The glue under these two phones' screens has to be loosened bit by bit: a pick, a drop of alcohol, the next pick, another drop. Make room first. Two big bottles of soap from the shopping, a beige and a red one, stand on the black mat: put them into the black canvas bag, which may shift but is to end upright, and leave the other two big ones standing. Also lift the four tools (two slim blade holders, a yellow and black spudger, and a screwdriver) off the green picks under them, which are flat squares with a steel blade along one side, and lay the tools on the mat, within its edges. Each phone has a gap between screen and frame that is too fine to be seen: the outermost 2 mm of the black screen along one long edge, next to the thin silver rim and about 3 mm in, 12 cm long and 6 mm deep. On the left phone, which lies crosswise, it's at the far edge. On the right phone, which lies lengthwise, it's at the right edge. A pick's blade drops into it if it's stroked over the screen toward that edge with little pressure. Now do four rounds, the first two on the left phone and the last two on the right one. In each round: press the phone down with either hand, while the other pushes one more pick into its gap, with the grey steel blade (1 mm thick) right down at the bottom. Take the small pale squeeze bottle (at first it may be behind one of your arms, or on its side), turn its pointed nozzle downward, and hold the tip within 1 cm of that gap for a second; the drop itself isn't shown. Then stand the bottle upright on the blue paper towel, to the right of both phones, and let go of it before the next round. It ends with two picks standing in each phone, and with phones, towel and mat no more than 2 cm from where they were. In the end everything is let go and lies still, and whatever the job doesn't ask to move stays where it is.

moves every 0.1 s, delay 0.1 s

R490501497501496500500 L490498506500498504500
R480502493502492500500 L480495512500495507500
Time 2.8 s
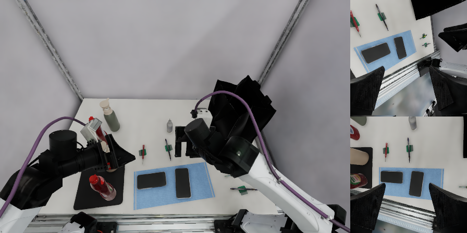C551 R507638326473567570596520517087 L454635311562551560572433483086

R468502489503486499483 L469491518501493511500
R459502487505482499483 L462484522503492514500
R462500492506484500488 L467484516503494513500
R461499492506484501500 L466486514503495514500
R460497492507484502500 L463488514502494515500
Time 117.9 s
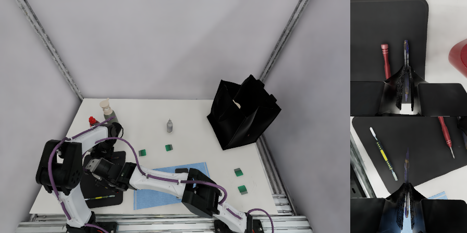C551 R424695304439578514527503596007 L404708341446584493488500599007

R468502498503480506495 L489497498500499504494
R471505497503478505495 L489497498500499504494
R473500499502482506495 L489497498500499504494
R475505500502482506495 L489497498500499504494
R483509500502483504495 L489497498500499504494
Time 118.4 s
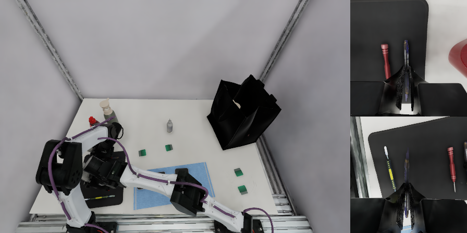C551 R412697304433574503505501600007 L404708341446584493488500599007

R482506502502485505495 L489497498500499504494
R487508502501488505495 L489497498500499504494
R493509502500492504495 L489497497500499504494
R495507502500494503495 L489497498500499504494
R495508503500496504495 L489497498500499504494
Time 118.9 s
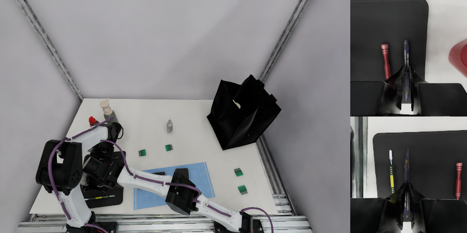C551 R407701302432573494490499600007 L404708341446584493488500599007

R494510503500497504495 L489497498500499504494
R494510505500497504495 L489497498500499504494
R493510505500497504495 L489497498500499504494
R494510505499498504495 L489497497500499504494
R494508504499498504495 L489497498500499504494
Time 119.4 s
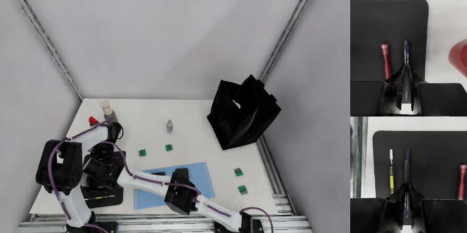C551 R407704302432573493488499599007 L404708341446584493488500599007

R494503505499499505495 L489497498500499504494
R494500505500499505495 L489497498500499504494
R495501505500499504495 L489497498500499504494
R496501505499499504495 L489497498500499504494
R496500505499499504495 L489497498500499504494
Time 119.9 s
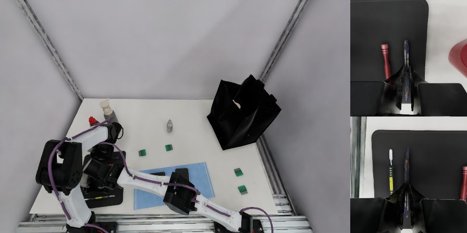C551 R406705302432573492487499599007 L404708341446584493488500599007

R497501505499499503495 L489497498500499504494
R498500505 L489497498500499504494
R498498504 L489497498500499504494
R499499502 L489497498500499504494
L489497498500499504494
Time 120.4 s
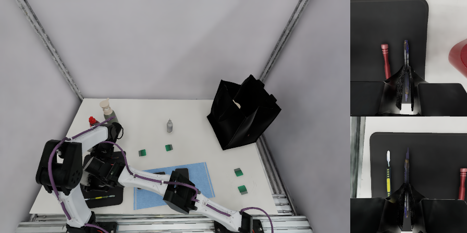C551 R406705303430571491486499599007 L404708341446584493488500599007

L489497498500499504494
L489497498500499504494
L489497497500499504494
L489497498500499504494
R499497499 L489497498500499504494
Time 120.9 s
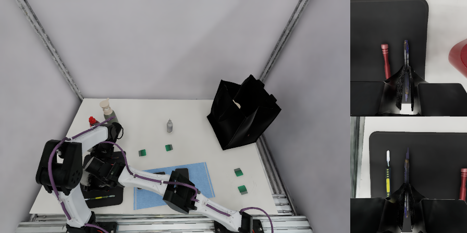C551 R406706303430571491486500599007 L404708341446584493488500599007

R499497499 L489497498500499504494
R499497500 L489497498500499504494
R499497500501500501519 L489497498500499504494
R500497501501500501519 L489497498500499504494
R500499500501500500516 L489497498500499504494
L489497498500499504494
L489497498500499504494
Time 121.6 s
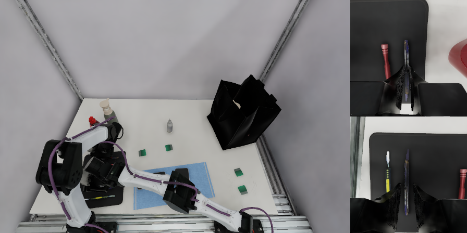C551 R405706303430571491486499599024 L404708341446584493488500599007

L489497498500499504494
L489497498500499504494
R502487501 L489497498500499504494
R502475501 L489497498500499504494
R512470503504503496500 L489497497500499504518
R521469504508505494500 L489497497500499504518
R536483506511507489500 L490484497501500504516
R545486509514507488500 L491471501503500504500
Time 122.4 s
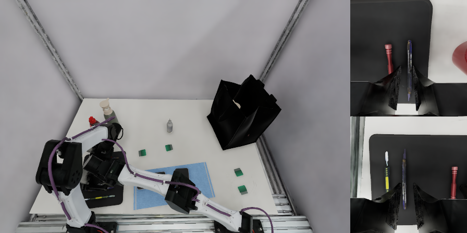C551 R408702305432573495488496599024 L404708339446584491488503599021

R545485511516507490500 L496458501507506504500
R544485512517506492500 L503445499509512503500
R528485510513504496500 L506447499509513502500
R527485508514503497500 L511452493508518503500
R529485507515503497500 L516463488506522503500
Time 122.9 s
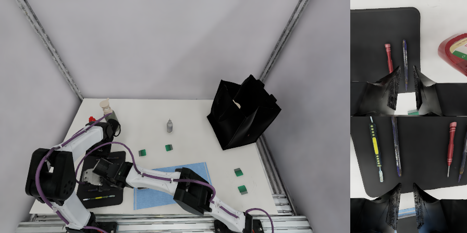C551 R425702309443582511493483598024 L404697341445583503493492599023

R541487503517504495476 L520471487505526504500
R544481501518504495476 L522469495509528503500
R528477501515503499486 L516474502509521503500
R527477500516502500500 L516478506509521503537
R530480500516502499500 L517481509509522503537
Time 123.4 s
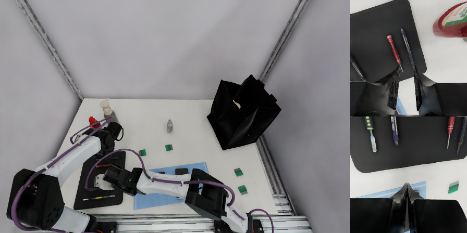C551 R440702310451583525494468595000 L411690337446582522519486597028

R531486499514503497500 L516484507508520502527
R533484497515503497500 L521481510510522502500
R534482498516503498500 L524479513512524502500
R540484496516503497500 L529480514512527502500
R538483497516503497500 L532480515513529502500
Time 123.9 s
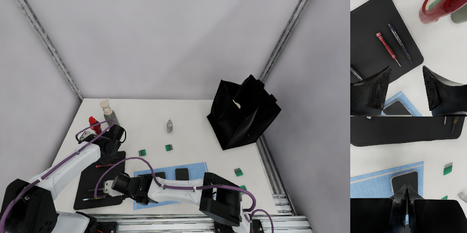C551 R453700308456581538493455589000 L417688339452579539541481589060

R522484500512503499500 L533479518514530501500
R511487502509502500500 L535480518514530501500
R504491503506502501500 L528481515511523500500
R504494502504501501500 L529481515511522499500
R504495500503501500500 L528482514510521499500
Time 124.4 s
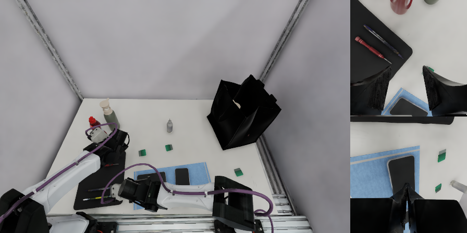C551 R460697308457577546493446584000 L425686343463573558565476572060

R504495499 L528483511510521498500
R503494499 L524482510509517498500
R503495499 L522481509509516497500
R503498499 L521482509509515497500
R502500500 L522483507509515498500
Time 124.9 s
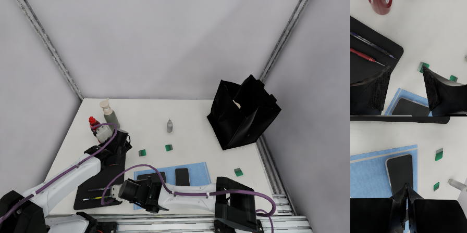C551 R460695309457576549494444582000 L430685345473570566576474559060

R501502500 L523483507509515498500
R501503499 L523482508509515497500
R501502499 L522481508509514497500
R501502499 L518481507508511497500
R501502499 L516481506508509497500
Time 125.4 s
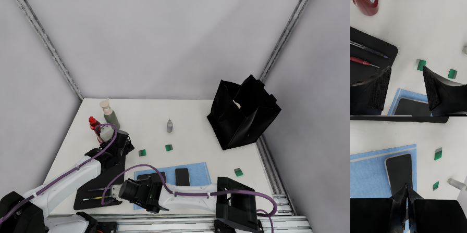C551 R461695309457576549494443582000 L433686346480568571583473549060

R501502499 L513482505507507497500
R501502499 L513483504506506496500
R501502499 L512483503506505496500
R501502499 L512483503506505496500
R501502499 L510484503506504497500
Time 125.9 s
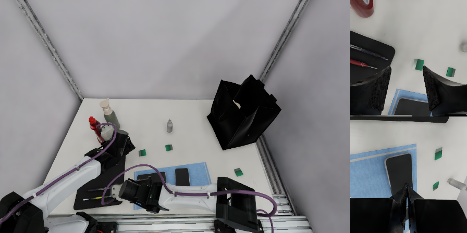C551 R461695309457576549494443582000 L435684347483566573584471546060

L507489502504503498500
L503496502
hold
hold
hold
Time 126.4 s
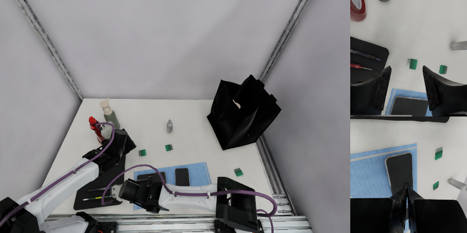C551 R461695308457576549494444582000 L437681348487563576585467541060

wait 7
L508501503502507501500
L517499506505515501500
L525498508508522502500
L530499508509526502500
L534497509510528502500
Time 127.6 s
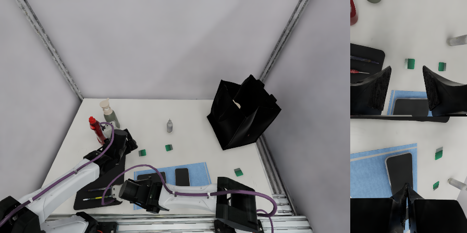C551 R461695308457576549494444582000 L440681349495561579589467531060

L537496510511529502500
L538496510512530501500
L538496509512531501500
L538495508513531501500
L537494508513531501500
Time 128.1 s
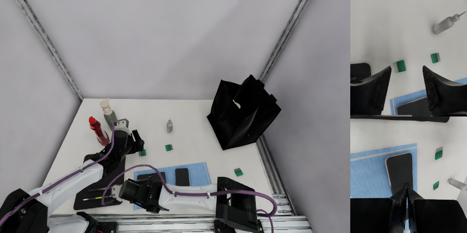C551 R461695308457576549494444582000 L451682353519553583595469498060

L537494507514530501500
L536494506514530501500
L536495504514530500500
L535495504514531500500
L534496504514531500500
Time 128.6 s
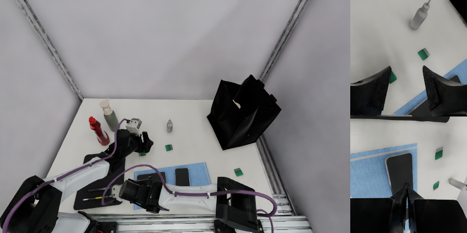C551 R461695308457576549494444582000 L463683356545545577589474463060

L533495504515530499500
L534494506516530498500
L535491508517530497500
L536491510518530497500
L536491511519530497500
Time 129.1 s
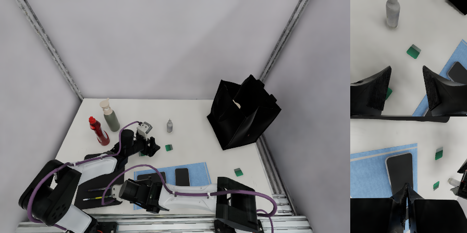C551 R461695308457576549494444582000 L473691356567541562573480434060

L536496510520530496500
L535502509519531496500
L531506507518528496500
L526504505516524496500
L521500504515520495500
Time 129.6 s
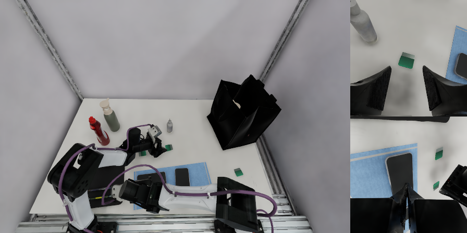C551 R461695308457576549494444582000 L484699358584535542548490413060

L516492505513515495500
L512491506511511495500
L509492505508508495500
L508494505507506496500
L506497505505505496500
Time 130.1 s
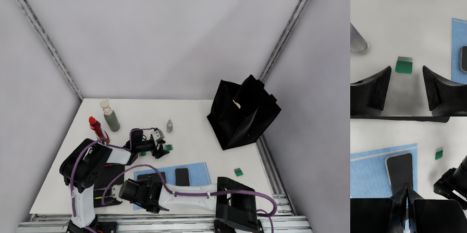C551 R461695308457576549494444582000 L487703358589530534536496407060

L506496505505505496500
L506496505505505496500
L506496505505505496500
L505494506505504497500
L505491506505504497500
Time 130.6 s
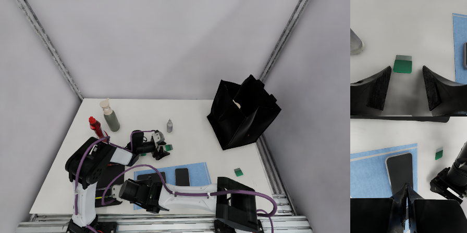C551 R461695308457576549494444582000 L488707358590529532534497406060

L504489506504503497500
L504489505504503497500
L504490505503503497500
L504490505503503497500
L503491504503502497500
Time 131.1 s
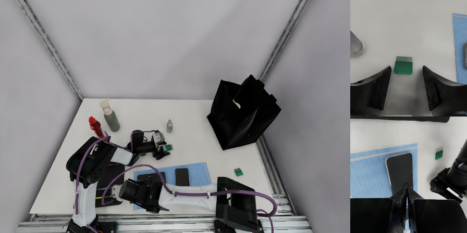C551 R461695308457576549494444582000 L489706358591528531533499406060

L501494503
L500498501
hold
hold
hold
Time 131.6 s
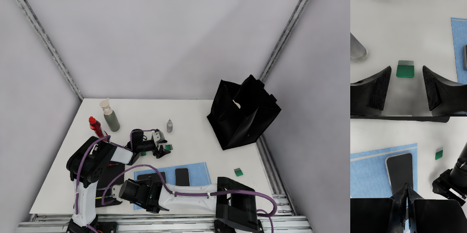C551 R461695308457576549494444582000 L489704359592525530531501405060

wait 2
L500503500499502500500
L500506500499505500500
L500509500499505501500
L499511499499504501500
L499513496498503501500
L499512496498503501500
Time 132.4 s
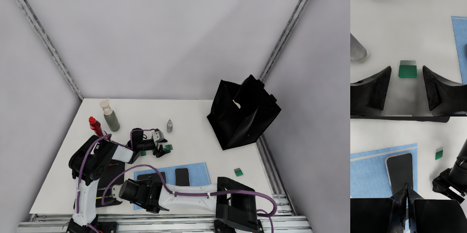C551 R461695308457576549494444582000 L489706360593524528528501404060

L500509497
L499505498
L499505498
L499505498
L499505498
L499505498
L499505498
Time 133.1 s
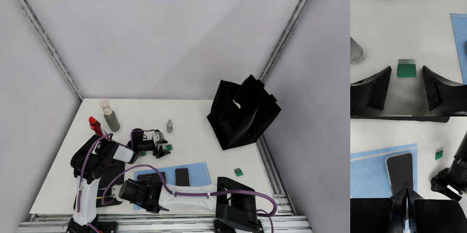C551 R461695308457576549494444582000 L489707360594524526526501403060

L499505498
L499505498
L499505498
L499505498
L499505498
L499505498
L499505498
L499505498
L499505498
L499505498
L499505498
L499505498
L499505498
R499507501 L499504499499500501460
R499515501 L499504499499500501460
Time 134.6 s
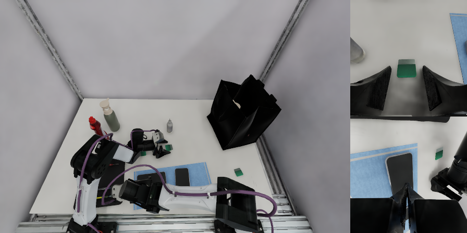C551 R461695308457576549494444582000 L489707359594524525525501403055

R499521501 L499491500499499501460
R497523501 L498479502499497502464
R495519502 L497468500496495503464
R493515502501500504500 L496458498493492505464
R493512502501500504500 L496452495491490505490
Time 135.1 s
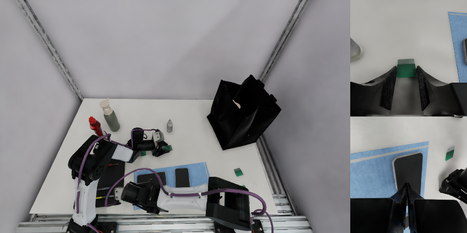C551 R462704308460578548492445583000 L488707358592529524527496404037

R494511502501500504500 L496445495491488505490
R493505502501500504500 L498444493489487505490
R495504501500500503500 L499448491488486505490
R498504501 L499453491487485506490
R499504500 L498456491487483506490
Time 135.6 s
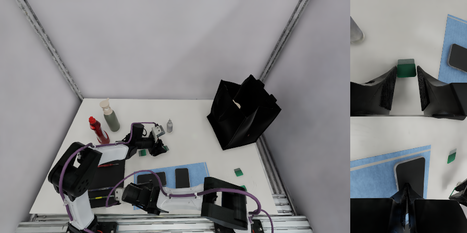C551 R461707309457576549494443582000 L484699354583547530542482411037

R500504500 L497458490486482506490
R500504500 L497458490487482505490
R501504500 L497458490487482505490
R501504500 L497459490488482505490
R502504500 L497460490488482505490
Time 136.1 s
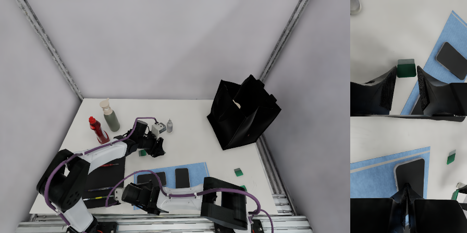C551 R460707309457575549495443582000 L480695347568566530561470427037

R503504500 L498462488488481505490
R503503500 L497463488489481505490
R503503500 L498463487489481505490
R503503500 L497464487489481505490
R503503500 L498465487489481504490
